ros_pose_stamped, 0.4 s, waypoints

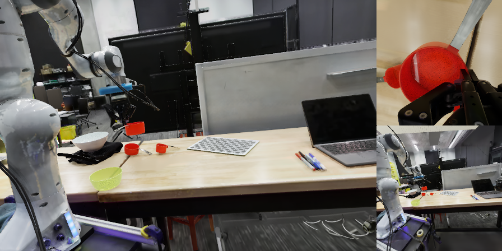R 485 71 167, -12 -10 -99, -44 90 -4, 4. Camera -373 -599 386, 90 38 -23, 36 -93 -12
pose: {position: {x: 0.4852, y: 0.0713, z: 0.1673}, orientation: {x: 0.226, y: -0.971, z: 0.035, w: 0.068}}
gripper: {position: 0.0041}

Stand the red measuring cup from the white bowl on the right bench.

pose: {position: {x: 0.4755, y: -0.0938, z: 0.1204}, orientation: {x: 0.248, y: -0.968, z: 0.021, w: 0.004}}
gripper: {position: 0.0000}
